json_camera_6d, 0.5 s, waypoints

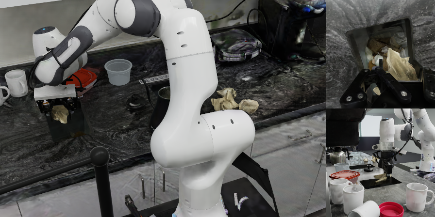R -372 35 1389, 0 82 57, -98 11 -16, 62. Camera 864, 0 -82 -58
{"arm": {"position": [-0.372, 0.035, 1.389], "rotation": [0.188, 0.562, -0.806, -0.982, 0.105, -0.156], "gripper": 0.062}}

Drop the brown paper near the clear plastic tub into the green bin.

{"arm": {"position": [-0.368, 0.035, 1.387], "rotation": [0.189, 0.561, -0.806, -0.982, 0.108, -0.155], "gripper": 0.022}}
